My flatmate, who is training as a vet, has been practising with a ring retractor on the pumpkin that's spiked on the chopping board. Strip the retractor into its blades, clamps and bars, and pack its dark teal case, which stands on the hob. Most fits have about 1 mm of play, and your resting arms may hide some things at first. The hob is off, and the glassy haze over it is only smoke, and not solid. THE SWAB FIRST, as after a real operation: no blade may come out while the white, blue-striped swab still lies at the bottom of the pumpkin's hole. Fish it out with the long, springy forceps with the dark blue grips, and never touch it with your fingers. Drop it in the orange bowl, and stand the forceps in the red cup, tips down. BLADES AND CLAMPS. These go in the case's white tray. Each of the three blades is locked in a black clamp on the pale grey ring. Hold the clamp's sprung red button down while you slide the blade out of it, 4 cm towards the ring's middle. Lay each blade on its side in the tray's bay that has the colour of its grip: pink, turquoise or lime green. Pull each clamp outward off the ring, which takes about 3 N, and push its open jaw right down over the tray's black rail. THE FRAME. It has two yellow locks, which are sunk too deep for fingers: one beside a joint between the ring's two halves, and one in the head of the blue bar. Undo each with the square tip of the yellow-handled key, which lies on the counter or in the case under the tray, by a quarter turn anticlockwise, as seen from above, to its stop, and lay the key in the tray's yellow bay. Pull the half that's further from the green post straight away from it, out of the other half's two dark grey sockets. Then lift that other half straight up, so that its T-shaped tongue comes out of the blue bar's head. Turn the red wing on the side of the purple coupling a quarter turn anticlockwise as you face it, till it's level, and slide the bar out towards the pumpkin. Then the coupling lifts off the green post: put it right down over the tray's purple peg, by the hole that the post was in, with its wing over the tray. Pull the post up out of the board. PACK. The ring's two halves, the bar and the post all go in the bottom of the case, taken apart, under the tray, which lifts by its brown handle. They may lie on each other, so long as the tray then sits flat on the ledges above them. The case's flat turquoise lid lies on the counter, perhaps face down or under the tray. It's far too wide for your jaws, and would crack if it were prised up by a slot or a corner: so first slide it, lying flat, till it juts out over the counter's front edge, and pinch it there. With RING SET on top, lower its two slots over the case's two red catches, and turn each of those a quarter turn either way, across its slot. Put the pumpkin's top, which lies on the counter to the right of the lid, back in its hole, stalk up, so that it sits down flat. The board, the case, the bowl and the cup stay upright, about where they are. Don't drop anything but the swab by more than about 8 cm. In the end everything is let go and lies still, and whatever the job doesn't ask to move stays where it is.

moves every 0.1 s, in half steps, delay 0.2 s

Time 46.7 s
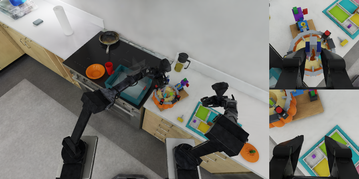C560 R615710357490578562598497519041 L558698380574567512518497402024

L524500508
L525530503497502508500
L522534502497502508500
L520532503496502506500
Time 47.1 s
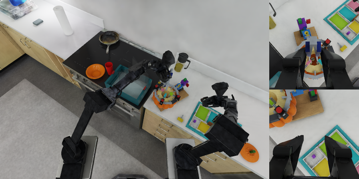C560 R615710357490578562598497519041 L561685383574566513519498402024

L519532504
L516530503
L515532501
L518530502
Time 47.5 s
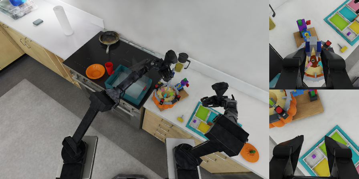C560 R615710357490578562598497519041 L563686384574567512519498402024

L520530501498500505500
L516530498496500506500
L511530496498502505500
L507530495
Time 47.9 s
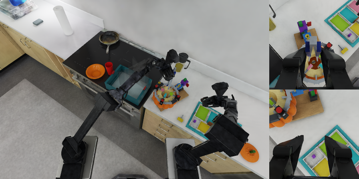C560 R615710357490578562598497519041 L566686385573567513519497402024

L507528497
L506530498
L506530498
L503524497
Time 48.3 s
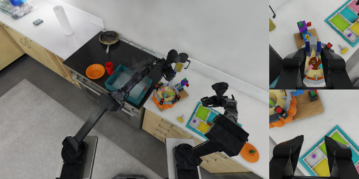C560 R615710357490578562598497519041 L566686385573567513519498402024

L504510499
L504506499
hold
hold
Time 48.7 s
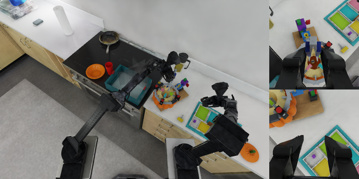C560 R615710357490578562598497519041 L567689385572568511518497402024

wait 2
L500504500
L498508501
L498510501
L498512501
L498518501
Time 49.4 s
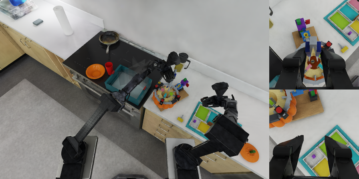C560 R615710357490578562598497519041 L567690385572568511518497402024

L498526501
L498514501
L498508501
L498514501
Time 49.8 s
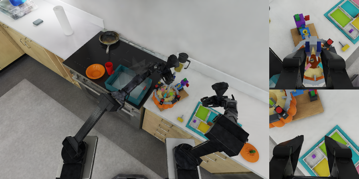C560 R615710357490578562598497519041 L567697385571570511519496402024

L496516501
L496522501
L496526501
L496534501
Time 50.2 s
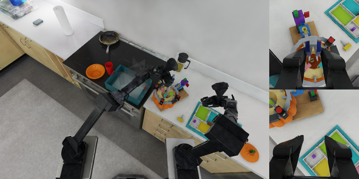C560 R615710357490578562598497519041 L567704385571570511519496402024

L497532503
L497518503
L495516504503498497500
L494520502
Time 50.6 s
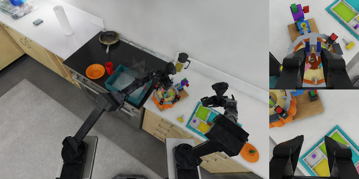C560 R615710357490578562598497519041 L567712385572569511519496402024

L494520502
L496510501
L496506501
L496510501
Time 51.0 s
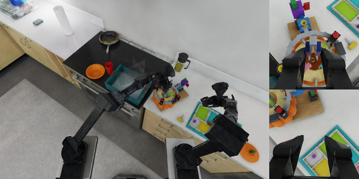C560 R615710357490578562598497519041 L567717385572568512520497402024

L494516502
L494520502
L494528500
L493524498
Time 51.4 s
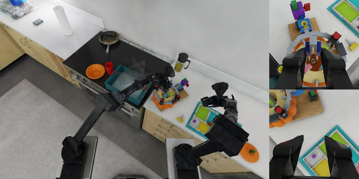C560 R615710357490578562598497519041 L567717385573567513520497402024

L492520501
L492514501
L494512500
L494512500
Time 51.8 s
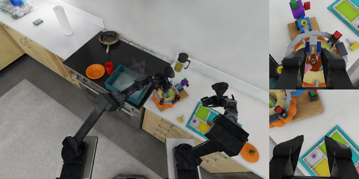C560 R615710357490578562598497519041 L567719385573567513520497402024

L494512500
L495512498
L497508499
L498502501
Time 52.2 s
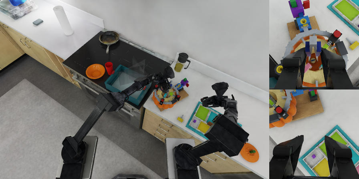C560 R615710357490578562598497519041 L567720385573568512519497402024

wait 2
L499502503
L497506503
L495508504
L495512504
L496514506
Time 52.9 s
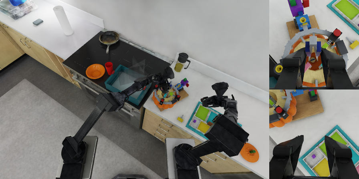C560 R615710357490578562598497519041 L567721385572568512519497402024

L498520505
L497522503
L497518503
L497518503
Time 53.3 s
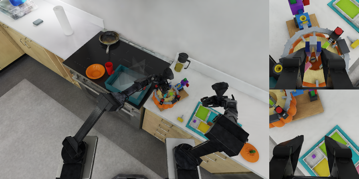C560 R615710357490578562598497519041 L567723385572568512519497402024

L497518503
L497516503
L497508503
L497504503
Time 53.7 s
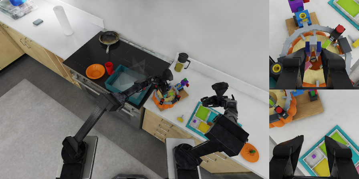C560 R615710357490578562598497519041 L567726385572568512519497402024

L497502503
L498500505
hold
hold
hold
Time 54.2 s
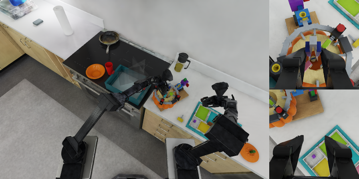C560 R615710357490578562598497519041 L566727385572568512519497402024

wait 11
L500500500500500500494
L501500497500500500494
L500500500500500500495
L502500499500500500495
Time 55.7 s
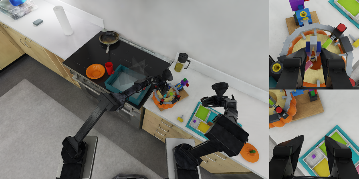C560 R615710357490578562598497519041 L566727385572568512519497402023

L500500500500500500495
L501486497500500500505
L502472495
L502454495
L501436497
L504410499
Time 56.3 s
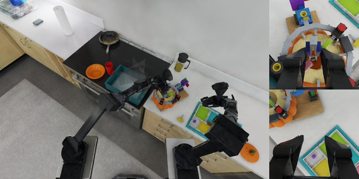C560 R615710357490578562598497519041 L566727385572569512520497402023

L506390500
L506380500
L506378500
L506378498
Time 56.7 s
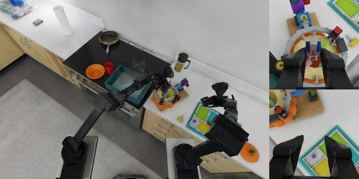C560 R615710357490578562598497519041 L565719385571570511520496402023

L505378496
L504380494
L504380494
L504412494
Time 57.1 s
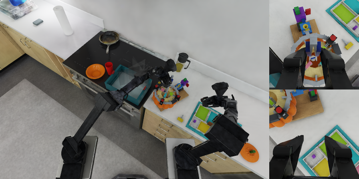C560 R615710357490578562598497519041 L566704386571570511520496402023

L504460494
L504496494
L504500494
L504498494
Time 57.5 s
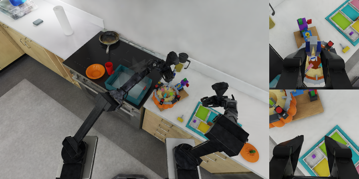C560 R615710357490578562598497519041 L566690386572568513519498402023

L504500494
L502498495
L502500495
hold
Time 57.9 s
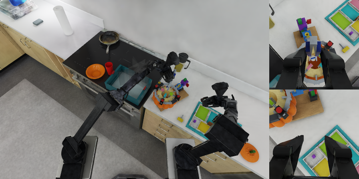C560 R615710357490578562598497519041 L566690385572568513519498402023

hold
hold
L500496500
L500492500
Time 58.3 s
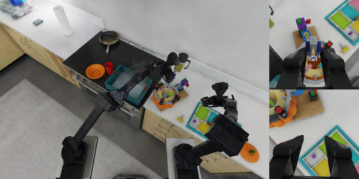C560 R615710357490578562598497519041 L566691385572568512519497402023

L500492500
L500492500
L500492500
L473492513497494503500
L445492525494488507500
L422492536490484508500
L433494536494486507500
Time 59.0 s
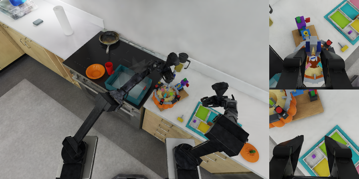C560 R615710357490578562598497519041 L566691384571569512520497402023

L431498537496484506500
L429500533496482506500
L421496534493480505500
L437496530495486504500
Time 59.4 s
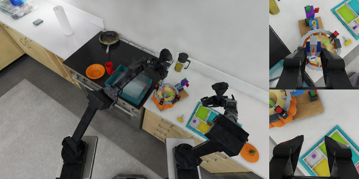C560 R615710357490578562598497519041 L554690390567573515529493405023

L434500534497484503500
L427504534498482505500
L417502536498480505500
L434502529497484503500
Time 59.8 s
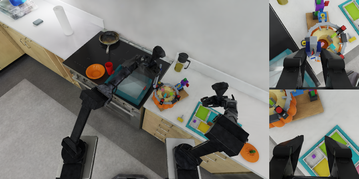C560 R615710357490578562598497519041 L543690395564575519538491408023

L433502532497484503500
L427504532497482503500
L417506536497480503500
L432504530499484503500
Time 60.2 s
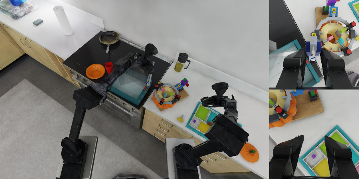C560 R615710357490578562598497519041 L534689399561576523546490411023

L430506531499484503500
L428508530499482503500
L419508535497480503500
L432508530499484503500
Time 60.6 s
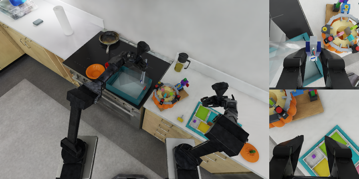C560 R615710357490578562598497519041 L521689404557577529555490417023

L430508531499484503500
L426510530499482503500
L417510534499480503500
L432510528499484503500
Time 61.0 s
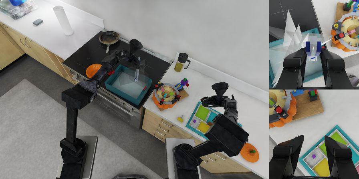C560 R615710357490578562598497519041 L510689409554577534563490423023

L430510529499482503500
L427510528501482502500
L417512534501480502500
L430510529501484502500
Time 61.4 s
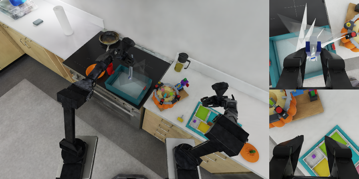C560 R615710357490578562598497519041 L499690414550578539570491430023

L429512527499482503500
L427512528501482502500
L418512531501480502500
L429510527501484502500
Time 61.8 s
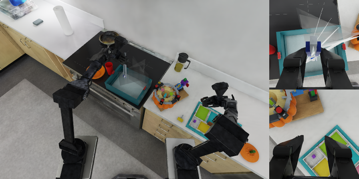C560 R615710357490578562598497519041 L488690419545577545577491437023

L429512527501484502500
L425514528501482502500
L414514533501478502500
L428514525500482500500
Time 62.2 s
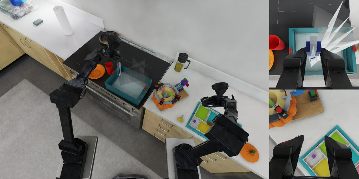C560 R615710357490578562598497519041 L477690424540577550583492444023

L428516525500484500500
L426518526501484502500
L413518531501480502500
L430520524501484502500
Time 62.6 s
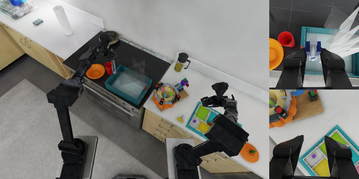C560 R615710357490578562598497519041 L466690429535575555588493453023

L429526527501484502500
L426528530501484502500
L415532535501480502500
L430530529498484501500
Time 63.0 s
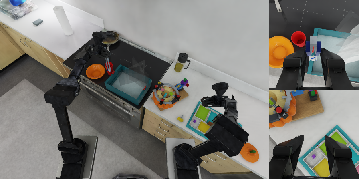C560 R615710357490578562598497519041 L455689433530574560592494461023

L428528530501484502500
L425528533503484501500
L415530536503482501500
L430528529501486502500
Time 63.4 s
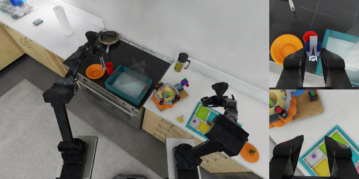C560 R615710357490578562598497519041 L444691437524573564595495470023

L428528530501484502500
L425530533503484501500
L414530537504482500500
L425530528503486501500
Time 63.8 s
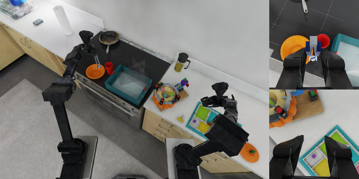C560 R615710357490578562598497519041 L433692442519571568597496478023

L435546527501488502500
L443566530501490502500
L449572530501490502500
L462582525501492502500
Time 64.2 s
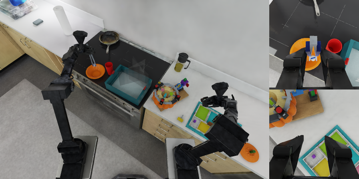C560 R615710357490578562598497519041 L423694446514569571599496485023

L476586522
L486588518
L489568511
L490556508
